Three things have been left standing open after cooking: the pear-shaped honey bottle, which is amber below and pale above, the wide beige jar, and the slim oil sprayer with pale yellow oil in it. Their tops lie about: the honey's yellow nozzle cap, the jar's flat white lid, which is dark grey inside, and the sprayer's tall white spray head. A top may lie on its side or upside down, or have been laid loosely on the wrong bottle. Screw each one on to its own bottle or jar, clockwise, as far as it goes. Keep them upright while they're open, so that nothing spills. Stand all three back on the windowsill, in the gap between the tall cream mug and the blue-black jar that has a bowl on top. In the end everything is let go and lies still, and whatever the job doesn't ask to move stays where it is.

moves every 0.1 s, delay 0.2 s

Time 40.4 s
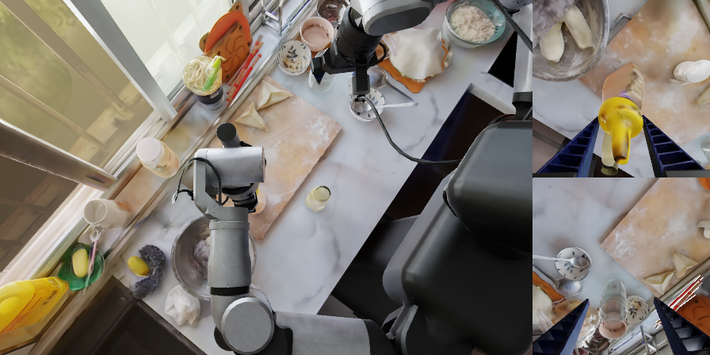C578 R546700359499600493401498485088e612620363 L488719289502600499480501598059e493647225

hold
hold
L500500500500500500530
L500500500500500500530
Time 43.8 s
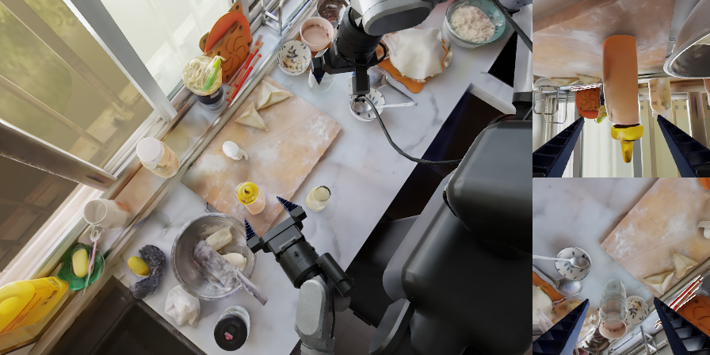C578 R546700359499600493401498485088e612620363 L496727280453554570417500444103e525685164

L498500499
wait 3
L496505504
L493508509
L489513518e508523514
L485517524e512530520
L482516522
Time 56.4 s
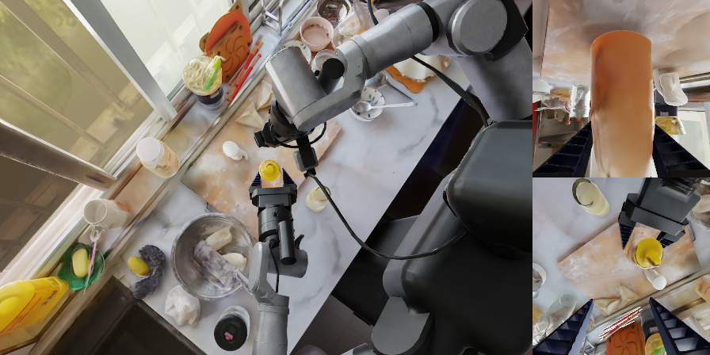C578 R516697323500600500407500462076e578617341 L503733309495555583400501493064e506680184

R541507541 L494458508502499501490
R537509538 L489455511502498502490e494491504
R527510527 L478455517502495502490e493495511
R518509518 L468455523503492502490
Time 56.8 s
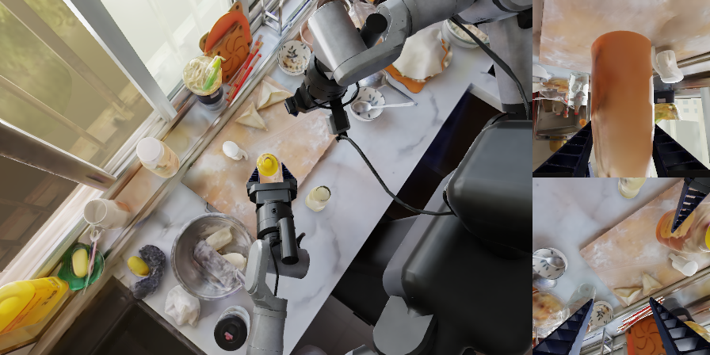C578 R530698339500600500408500462076e593617354 L501722310494555583400502492064e503675185

R508505508 L457461528502490502490
R503502502 L451467531502489501490
L447474532502489501490
L445481533501489501490e496509542
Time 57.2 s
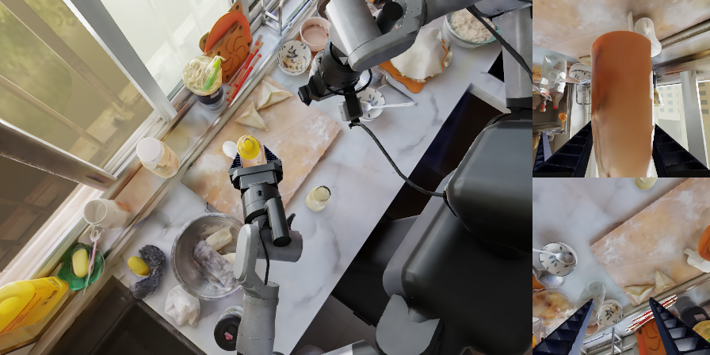C578 R536700346500600500408500462076e601618358 L487709318483556581402502479064e500674193

L444489532500488502490e500513545
L444492533502488501490
L444499531501488501490
L445505531501488501490
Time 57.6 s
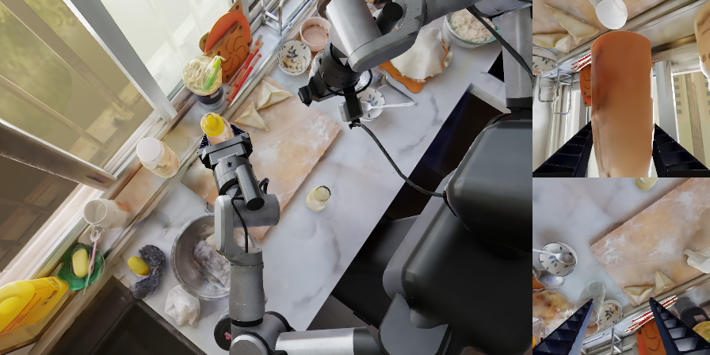C578 R536701346500600500408500462077e601618358 L462706332468556576408502460064e499677213

L452514528501489501490e512504549
L456519524500489501490e515503548
L469522517501492500490
L477519512501495501490
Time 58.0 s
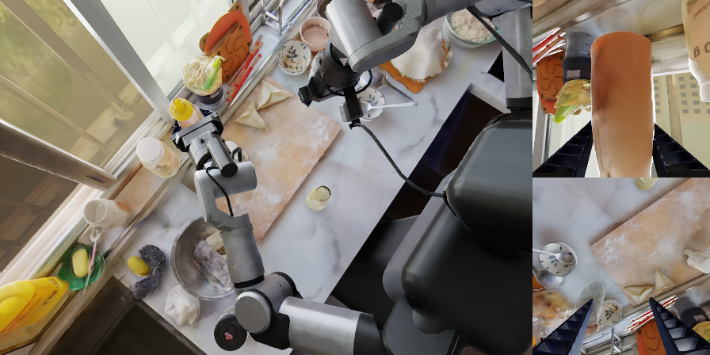C578 R536701346500600500408500462077e601618358 L443715343456557569416501446064e502678230

L487518506501497501490
L495515504
L498514503
L499515503
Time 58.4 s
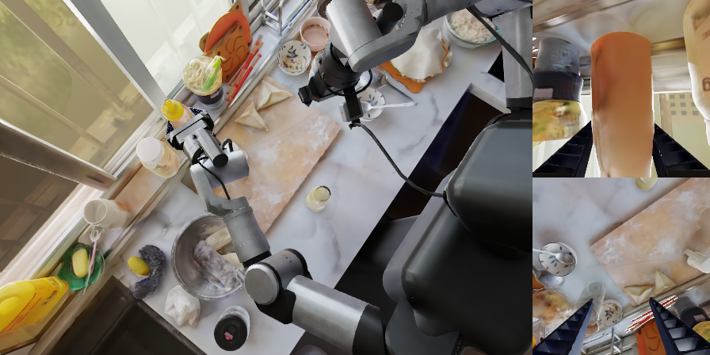C578 R536701346500600500408500462077e601618359 L437724345453557567419502441064e506679240

L499512503
L498511502
L498506503
L499502503
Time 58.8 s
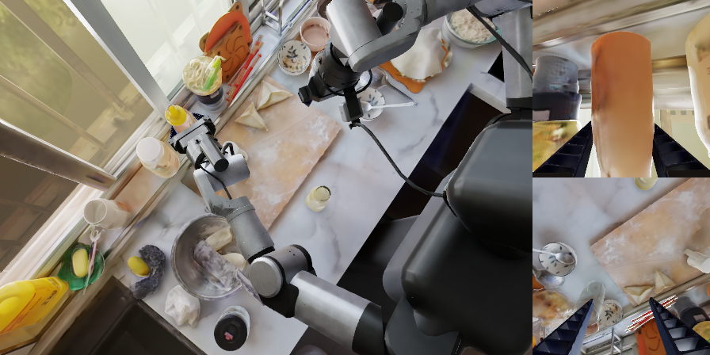C578 R536701346500600500408500462077e601618359 L437733345453557567419502441064e508681243

L499498504
L500499503
L500499502
L500498501
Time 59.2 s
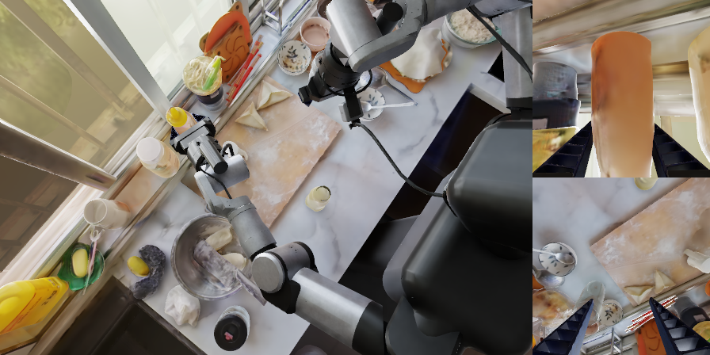C578 R536701346500600500408500462077e601618359 L437734345452556568419502441064e509681244

L500498501500500501514
L500498501500500500512
L500498501500500500510
L499496502
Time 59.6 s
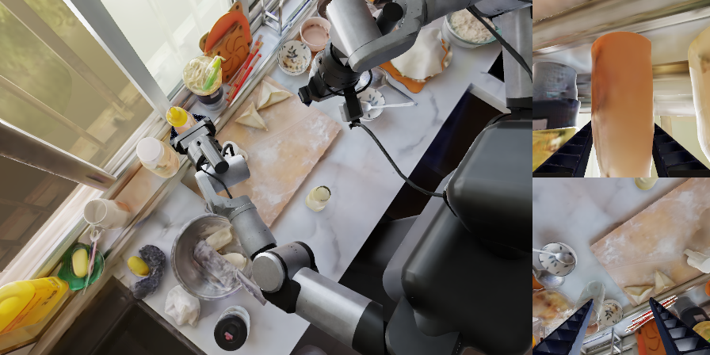C578 R536701346500600500408500462077e601618359 L437735345452556567419502441074e509681244

L500497502
L500497502
L500498501
hold
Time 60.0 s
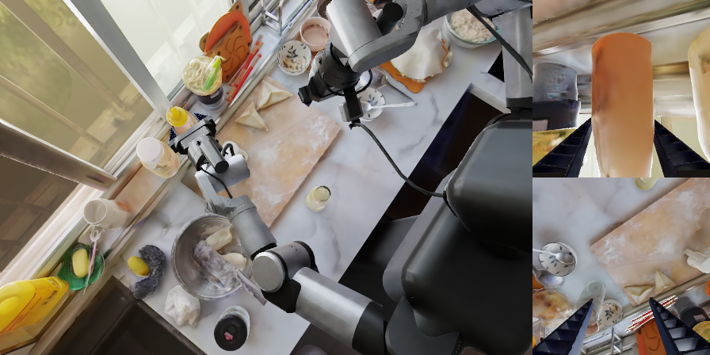C578 R536701346500600500408500462077e601618359 L437734345452556567419501441075e509681244

hold
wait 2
R496502499500498501500 L503497495
R492505498500496502500 L507493490
R485510494501492504500 L513486480500501500507
